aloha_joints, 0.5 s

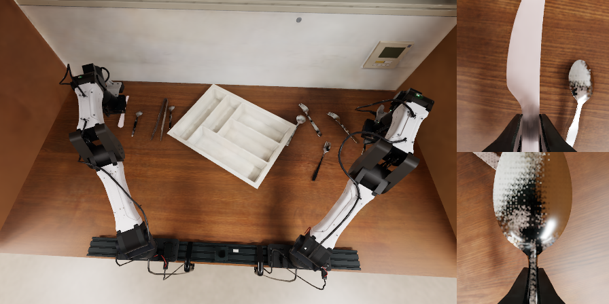R joints -34 144 141 -82 -2 -14, 416 -532 87, 7 -2 -100, -36 -93 -1, 6. L joints 23 152 152 -72 6 18, 532 466 63, 28 2 -96, 8 -100 1, 13. Camera -29 -22 819, 45 2 -89, 5 -100 0
[0.397, 2.657, 2.654, -1.253, 0.103, 0.320, 0.13, -0.598, 2.520, 2.454, -1.432, -0.030, -0.241, 0.06]

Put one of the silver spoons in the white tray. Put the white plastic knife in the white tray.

[0.261, 2.440, 2.430, -1.174, 0.081, 0.276, 0.00, -0.461, 2.366, 2.277, -1.361, -0.036, -0.366, 0.00]
